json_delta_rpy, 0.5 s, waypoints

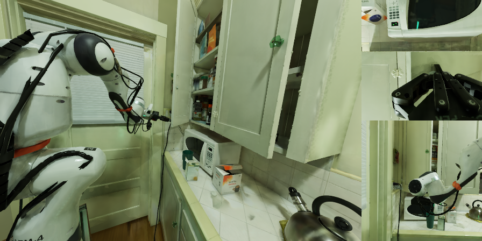R 602 208 381, 82 -52 -24, 54 84 1, 0. Camera 59 -418 496, 71 69 -13, 70 -71 7

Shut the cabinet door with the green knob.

{"arm": {"position": {"x": 34.3, "y": -67.4, "z": -7.8}, "rotation": {"roll": 0.4, "pitch": 1.1, "yaw": 1.0}}}
